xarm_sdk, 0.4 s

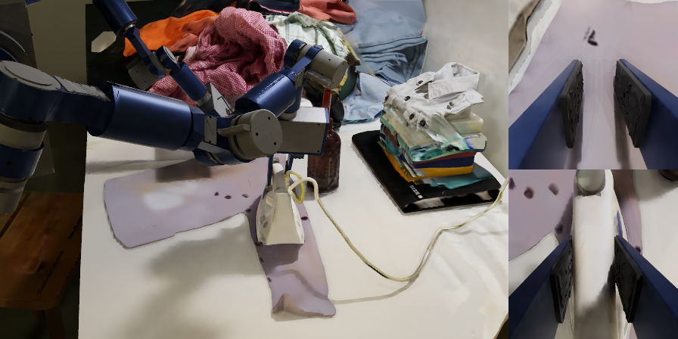R 528 -38 99, 5 27 -96, 90 -42 -7, 26. L 587 209 19, 55 -20 -81, -34 -94 -1, 23. Camera -62 -1105 842, 39 77 -51, 89 -45 0
right.set_servo_cartesian([528.2, -38.4, 98.8, -175.6, -15.1, 63.7])
right.set_gripper_position(258)
left.set_servo_cartesian([587.0, 208.9, 19.3, -179.6, -35.5, -20.3])
left.set_gripper_position(231)

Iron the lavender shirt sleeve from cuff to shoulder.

right.set_servo_cartesian([532.3, -20.8, 98.7, -175.8, -17.3, 63.6])
right.set_gripper_position(187)
left.set_servo_cartesian([585.6, 209.4, 17.6, -179.7, -35.1, -20.2])
left.set_gripper_position(213)
